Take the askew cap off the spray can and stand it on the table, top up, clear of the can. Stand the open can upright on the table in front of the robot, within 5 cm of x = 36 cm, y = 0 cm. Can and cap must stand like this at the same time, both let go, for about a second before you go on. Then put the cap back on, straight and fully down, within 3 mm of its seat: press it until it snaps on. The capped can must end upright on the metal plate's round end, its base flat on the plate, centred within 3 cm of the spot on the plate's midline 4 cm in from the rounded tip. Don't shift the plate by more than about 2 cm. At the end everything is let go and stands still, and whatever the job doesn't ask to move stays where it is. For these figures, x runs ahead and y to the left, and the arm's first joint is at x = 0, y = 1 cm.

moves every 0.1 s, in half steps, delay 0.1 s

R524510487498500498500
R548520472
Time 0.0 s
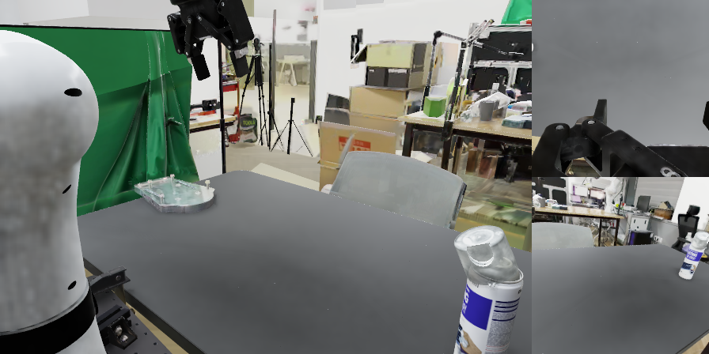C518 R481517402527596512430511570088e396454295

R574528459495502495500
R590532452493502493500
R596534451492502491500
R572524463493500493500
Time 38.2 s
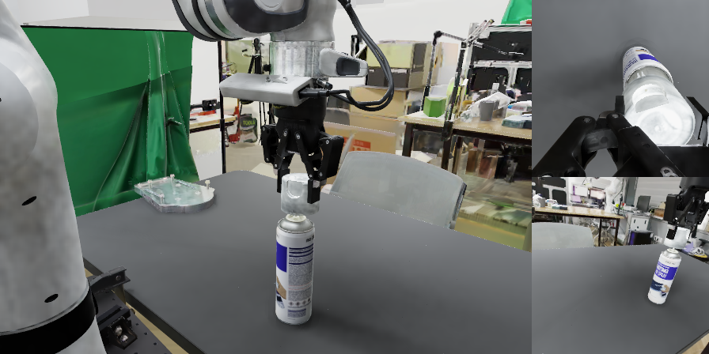C518 R509558390500600499432501573058e423433333

R489496494
R489496496
R493496497
R495496497
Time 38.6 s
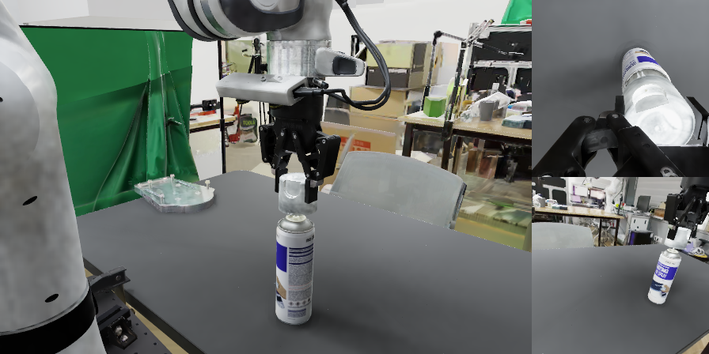C518 R507558390501600498433501574058e422433332

hold
hold
hold
hold
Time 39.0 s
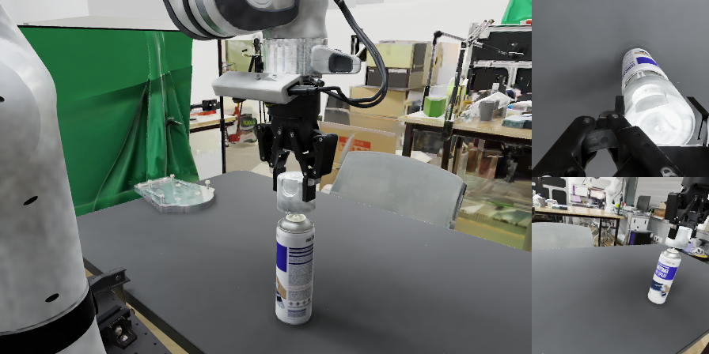C518 R507557390501600499434502575058e420433331

hold
R502510502
R500520502
R501528504
R503534504
R505530507
R510528508
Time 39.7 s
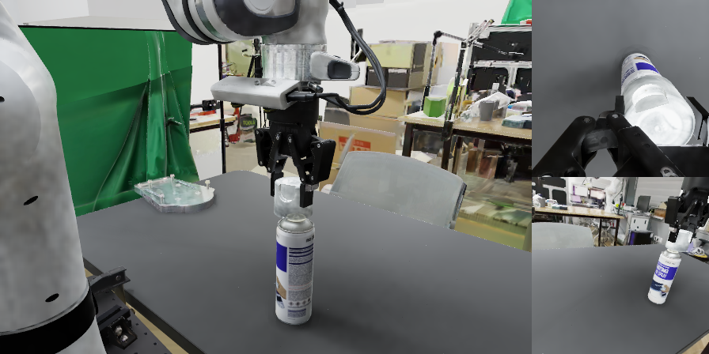C518 R506560389500600498434502575058e421433332

R510528510
R510526510
R510528508
R510526508
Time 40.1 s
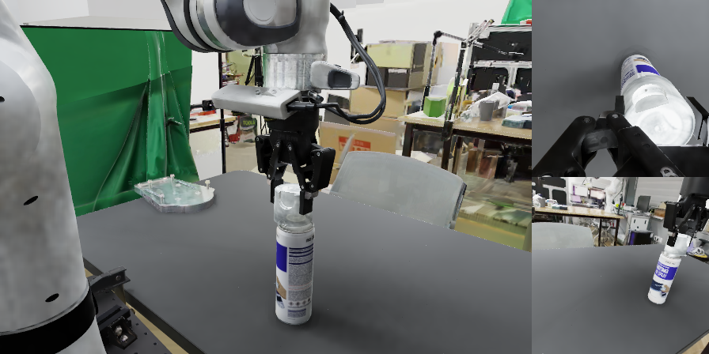C518 R506562389499600498434501575058e424433333

R510526508
R510520508
R508516509
R507514507
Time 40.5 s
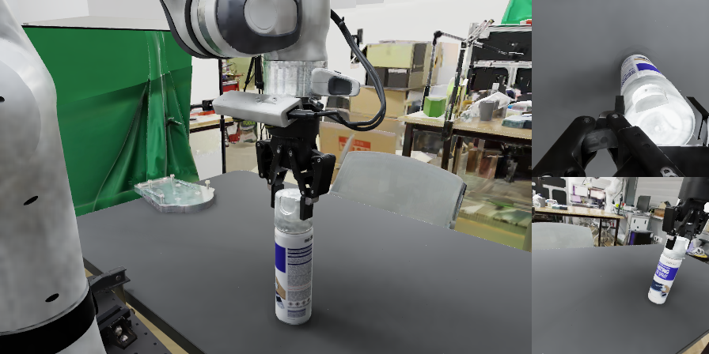C518 R506564389499600498434501575058e425433334

R507512507
R507512507
R507512507
R505512505
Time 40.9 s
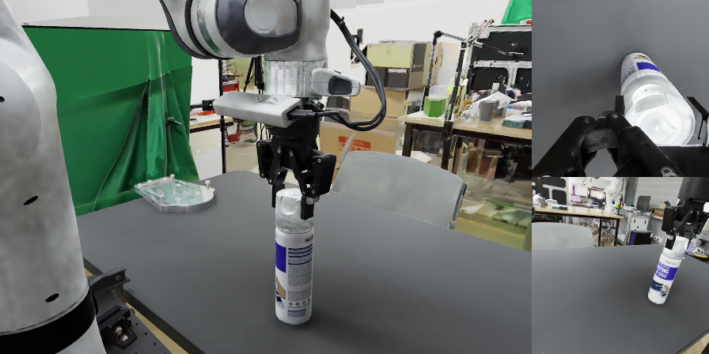C518 R507564390500600499434501575058e426433334

R502512502
R500510498
R499508496
R504502497
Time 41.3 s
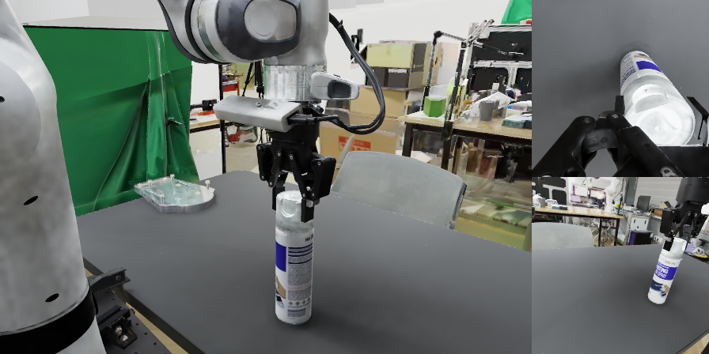C518 R507566390501600499434501575058e427432335

R501502496
hold
hold
hold
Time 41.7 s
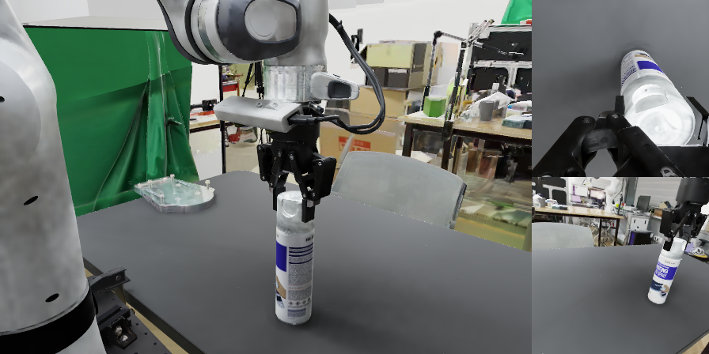C518 R507566390501600499434502575058e427432335

R499504496
R499508494
R499502496
R499494496
R500486498
R502476498
R502468498
R502458498
R502460498
R502460498
R504460499
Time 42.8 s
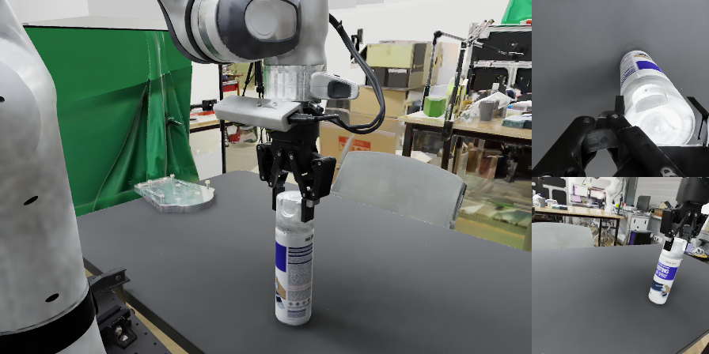C518 R506566390500600498434502575058e427432335

R504460501
R504460501
R504460501
R504464499
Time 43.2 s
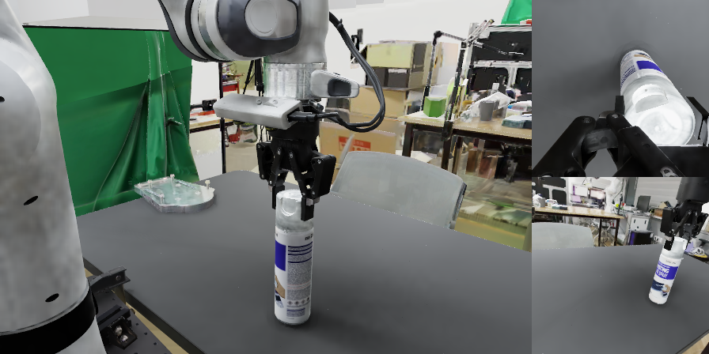C518 R507564390500600498434502575058e426433334

R502476498
R499488496
hold
R498506500
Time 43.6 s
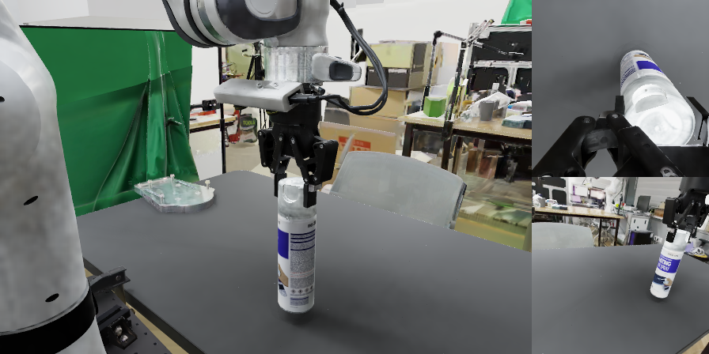C518 R507560390502600498434502575058e423433332

R498508500
R498508500
R498508500
R498508502
R500508502
R500506502
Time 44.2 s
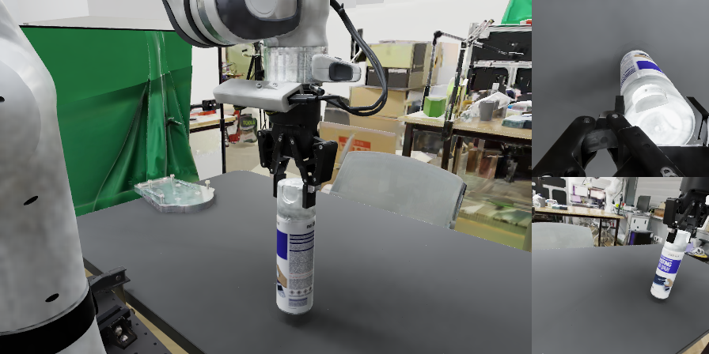C518 R507560390501600498434502575058e423433332

R503502504
R503500504
R503498504
R505498503
R492496524
R482494544
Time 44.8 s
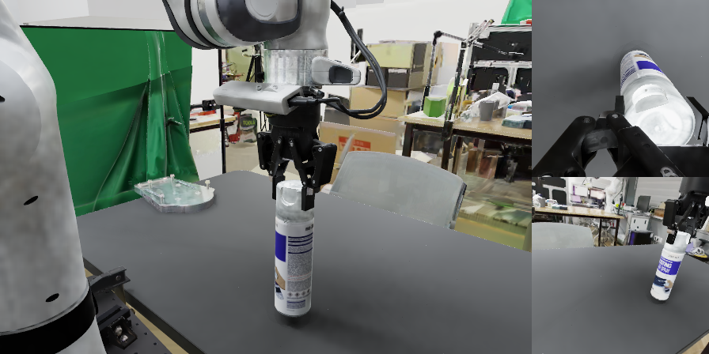C518 R507561390500600498434502575058e423433333

R469490569
R460488585
R460490585
R456490588500506502490
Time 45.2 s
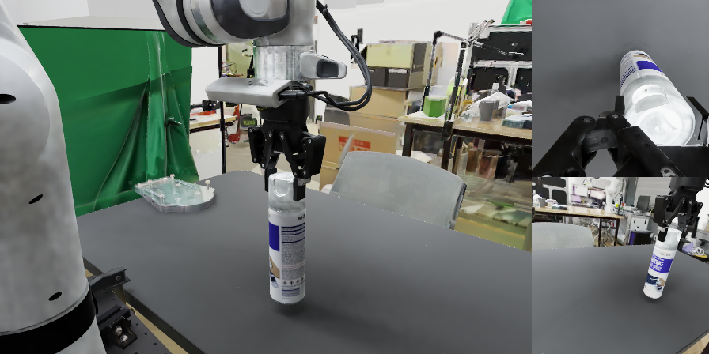C518 R502559399503600498431503572058e423433333

R452492591501508504490
R449490593501508506490
R455494574502508508490
R455492574502508508490
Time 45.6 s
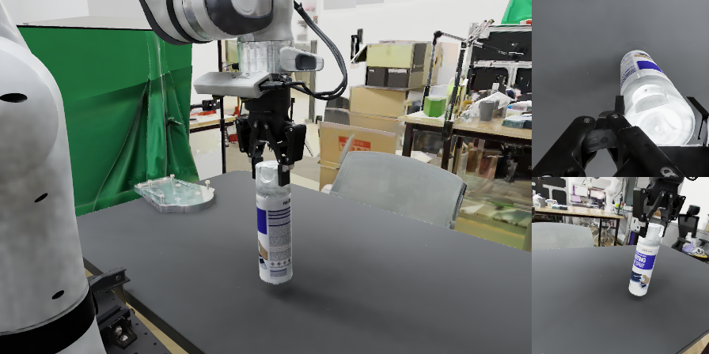C518 R498558409504600498431504572058e425433335

R452492577500508508490
R445490586500510508490
R451492571500508508490
R451490573498508509490
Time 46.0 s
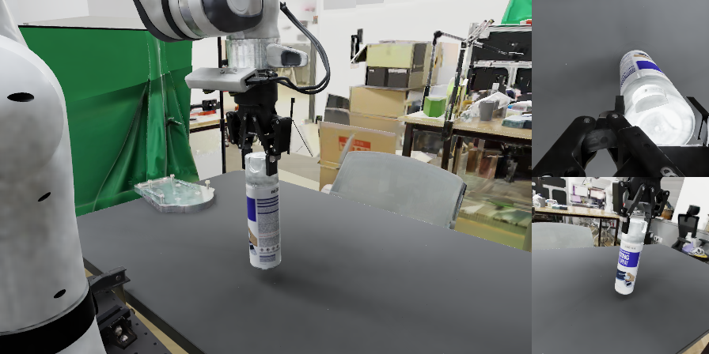C518 R493557420504600499431503572058e427433338

R449490575497508507490
R445488584497508507490
R454492568497508507490
R456492568495508505490
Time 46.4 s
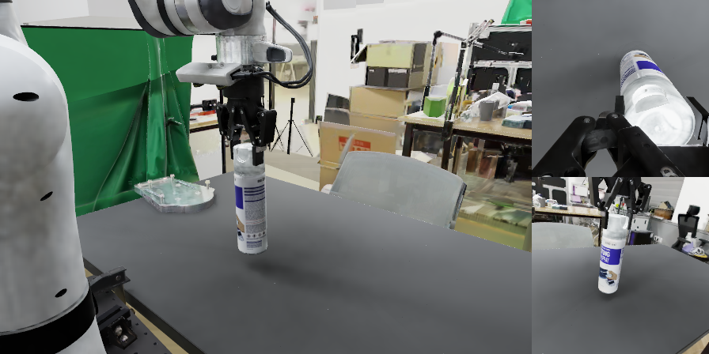C518 R487555431503600501431502572058e430433341

R457492570495508505490
R453490581494506503490
R460492565494506503490
R458494569495506505490
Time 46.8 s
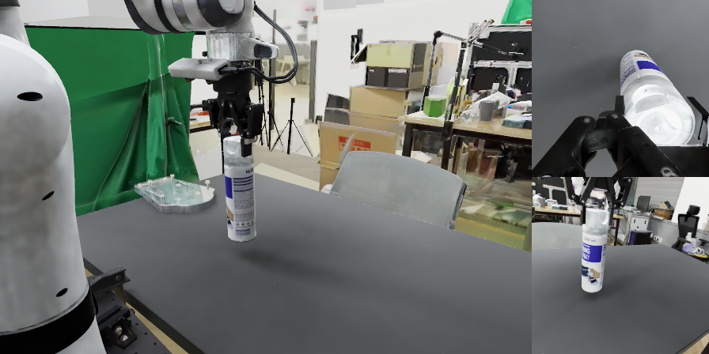C518 R480554443503600501431501572058e434433346

R457496572495506505490
R453496581495506505490
R458496565494506503490
R457498570494506503490
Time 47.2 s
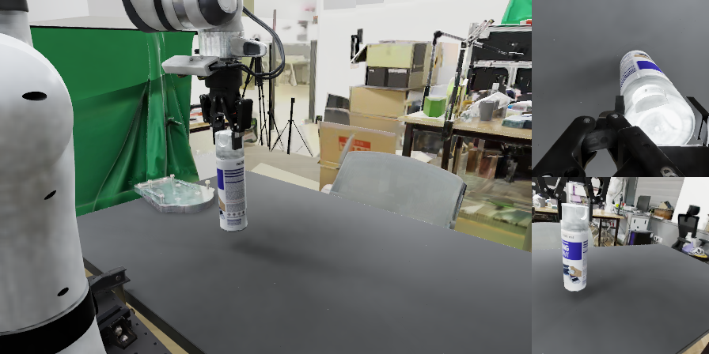C518 R476553452502600501431501572058e439434350

R455498572493506503490
R451498581493508503490
R458498567495508505490
R457500572495506505490
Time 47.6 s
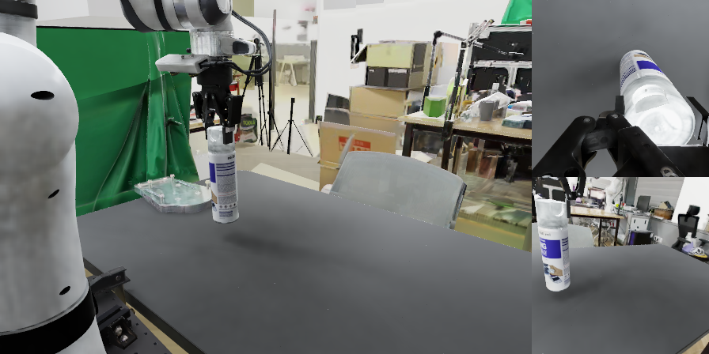C518 R470553462503600501431501573058e444436356

R455500574495506505490
R451500583494506503490
R456500568494506503490
R455500570494506503490
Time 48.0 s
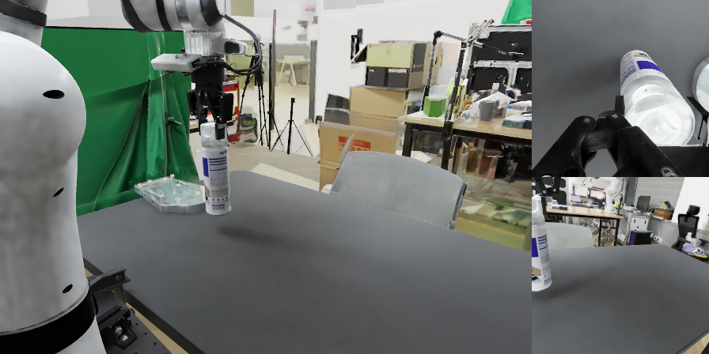C518 R464553474502600501431501573058e450439363

R455500574494506503490
R451498583494506503490
R458500567494506503490
R458502569494508503490
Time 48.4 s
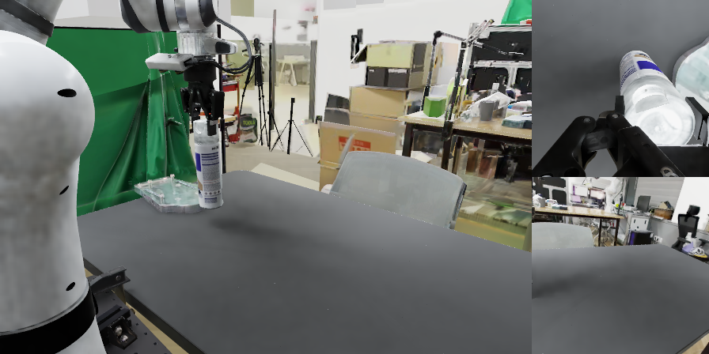C518 R458553484502600501431501572058e453443371

R459502573494508503490
R455500582494506503490
R460500567494506503490
R459500571494506503490
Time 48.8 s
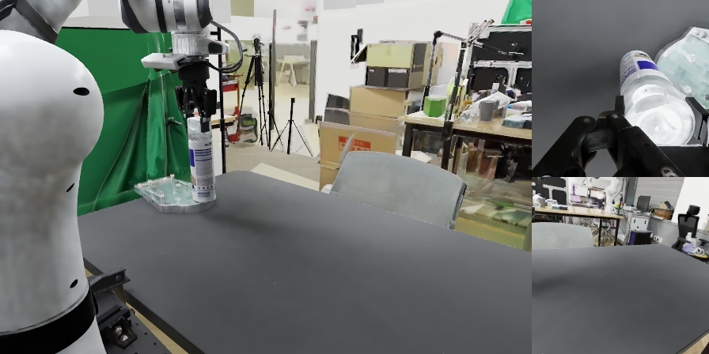C518 R453553494501600501431500572058e455449379

R459502573494506501490
R459500573494506501490
R463500562494506501490
R469512551494508503490
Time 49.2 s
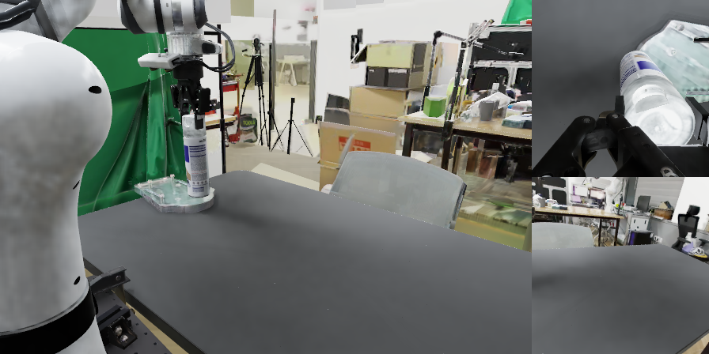C518 R449553503502600501431501572058e455454386

R475518539494508501490
R479524530494506501490
R481522526494506501490
R481518520494506501490
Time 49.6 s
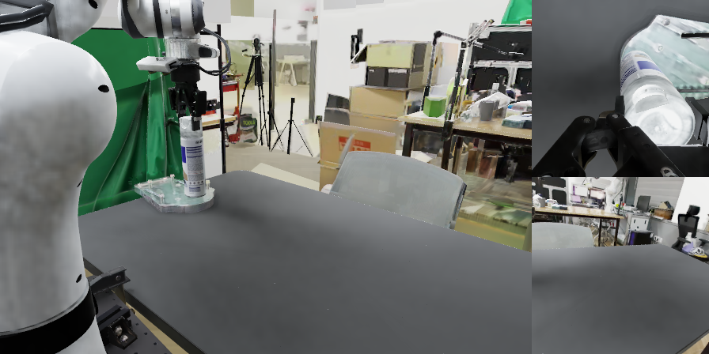C518 R446557509501600500431501573058e455460392

R486514513496506501490
R489514506496506501490
R490514502496506501490
R490516500496506501490
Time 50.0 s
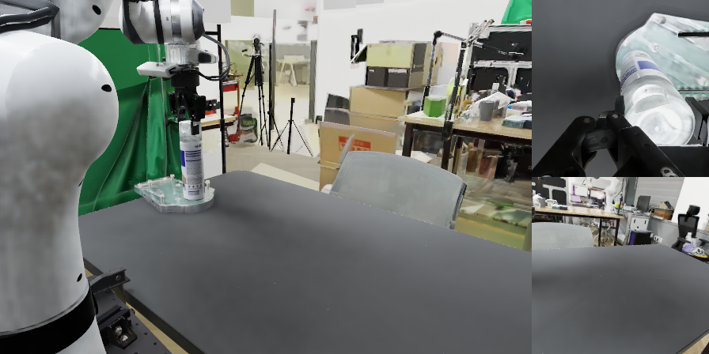C518 R445559511501600500431501573058e455463394

R490512502496506501490
R488508502498506500490
R488508500498506500490
R488508500498506500490
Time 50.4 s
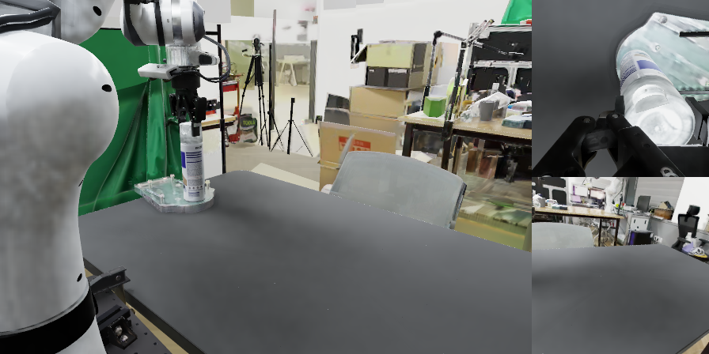C518 R446560511501600499432501573058e455463395

R488508500496506501490
R488508500496506501490
R487508498
R491508498
R493508497
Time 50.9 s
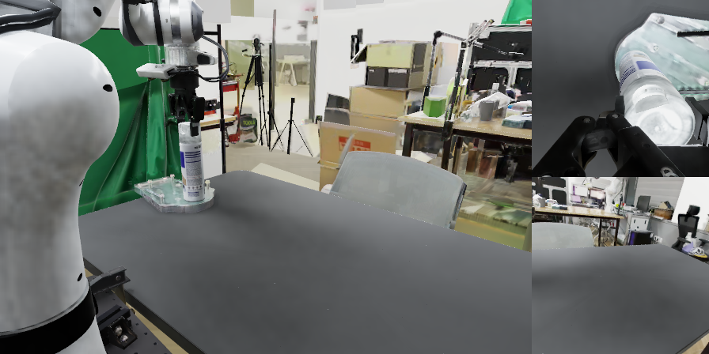C518 R445560511501600499433501574058e455464395

R495508497
R497508496
R497508496
R497508494
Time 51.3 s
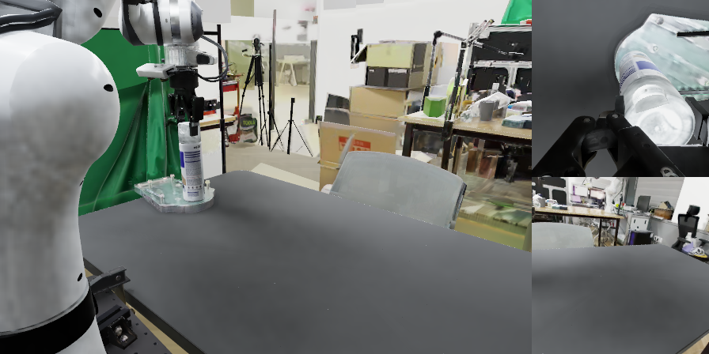C518 R445560511501600498434502575058e454464396

R497508494
R497508494
R497508496
R497508496
R497508496
R497508496500498500531
R497506496500498500531
R497506496500498500531
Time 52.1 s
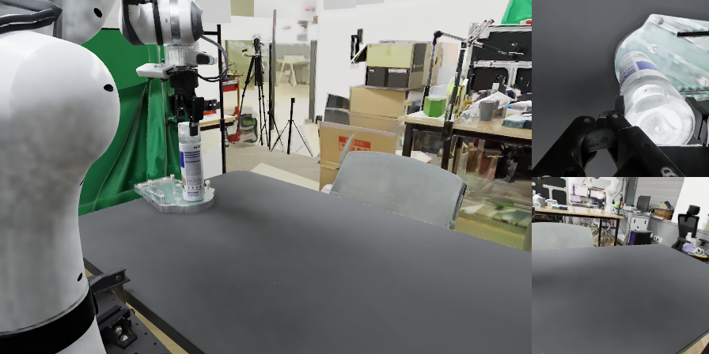C518 R444560511501600498434502575062e454464396

R500500498500500500522
R504464501502500500513
R507434503
R506400501
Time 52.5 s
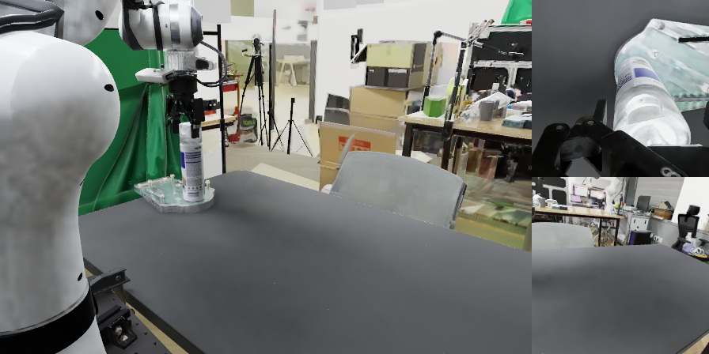C518 R444562511500600497433502575088e454465396

R503376493
R498366490
R496366489
R494404489
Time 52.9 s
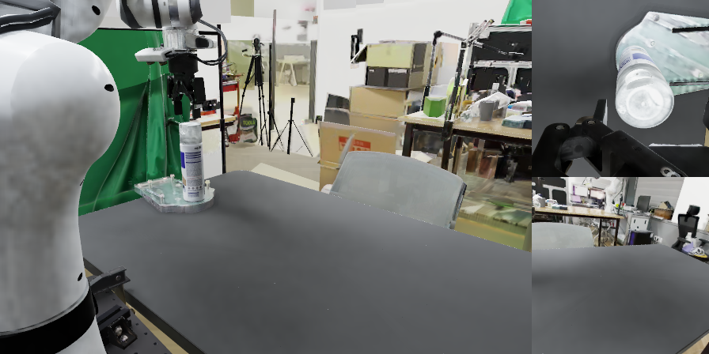C518 R445548512502600498435503576088e453462395

R492440489499496504500
R492472491499494506500
R492486491499494506500
R494488491499494506500
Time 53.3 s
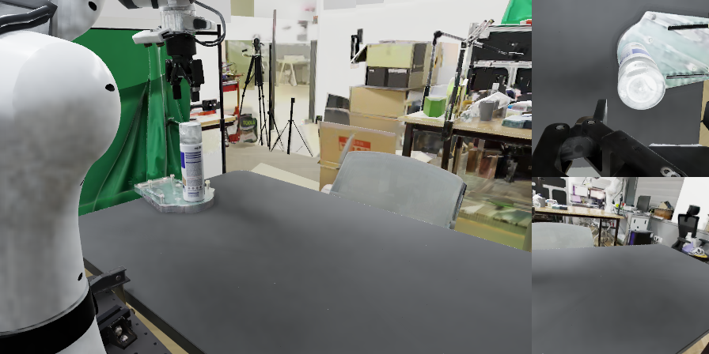C518 R445540512503600499435503576088e452460393

R494488491499494506500
R497488493499496504500
R500488492
R503488493
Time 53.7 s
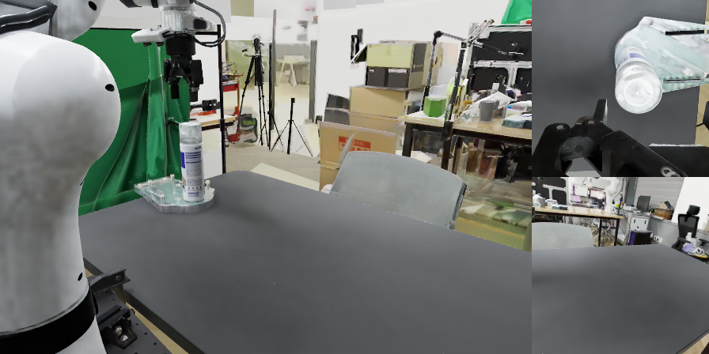C518 R444539512501600498433502575088e452460393

R503492495
R504496497
hold
R502504498
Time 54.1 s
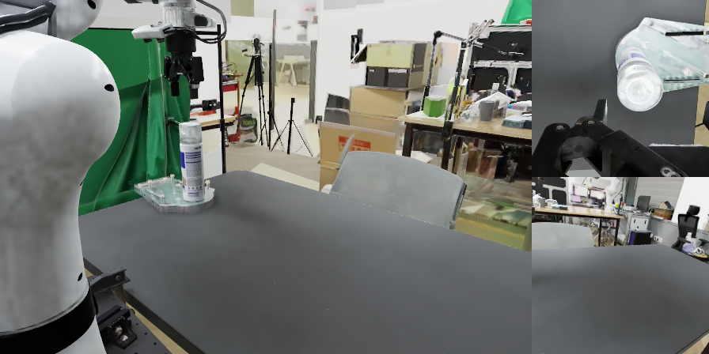C518 R444538511500600498433502574088e452459392

R500504498
R500504498
hold
hold
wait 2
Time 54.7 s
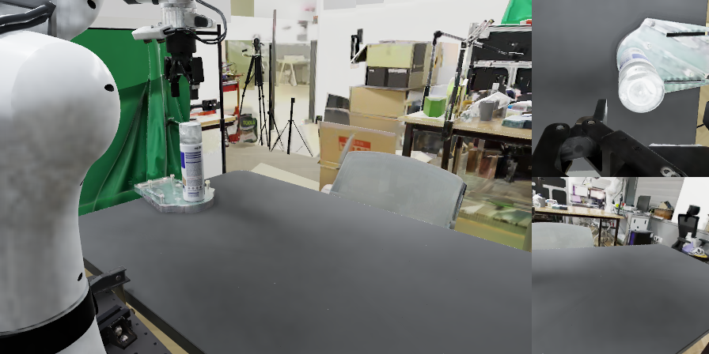C518 R444538511500600498433502574088e452459392

hold
hold
hold
hold
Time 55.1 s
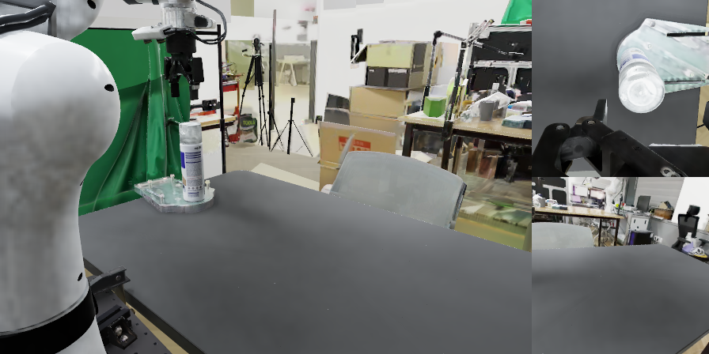C518 R444538511500600498433502574088e452459392

hold
hold
hold
hold
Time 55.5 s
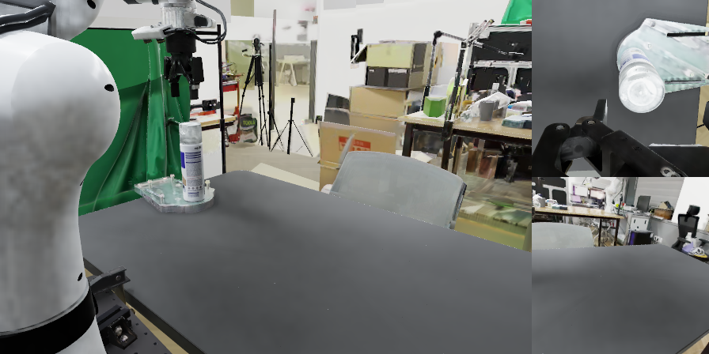C518 R444538511501600498433502574088e452459392

hold
hold
hold
hold
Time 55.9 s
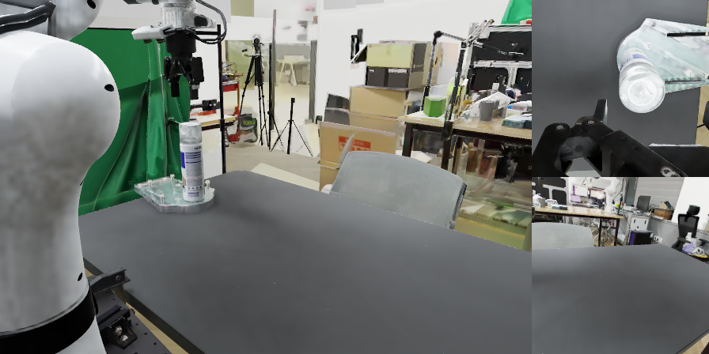C518 R444538510501600498433502574088e452459392

done
